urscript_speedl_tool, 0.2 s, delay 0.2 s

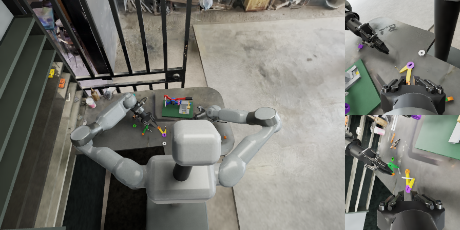R 16 1215 578, -85 51 -12, 45 84 31, 19. L -121 1212 589, 58 77 -26, -66 27 -70, 20. Camera 1283, 0 87 49, 100 0 0

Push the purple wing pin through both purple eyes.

speedl(in_tool([0.000, 0.000, 0.000, 0.00, 0.00, 0.00]), a=5) # right
rq_move(197) # right
speedl(in_tool([-0.012, -0.033, 0.020, -0.52, -0.19, 0.01]), a=5) # left
rq_move(198) # left
